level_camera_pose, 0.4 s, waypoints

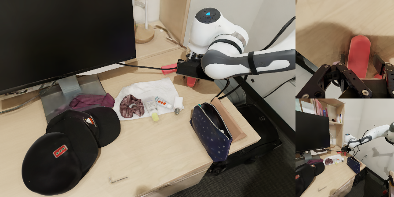R 193 671 630, 5 98 20, -96 -1 28, 58. Camera 686, 0 79 61, 100 0 0
R548668408505598520404499528058

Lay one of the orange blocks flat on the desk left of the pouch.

R549667407505598520404500527058
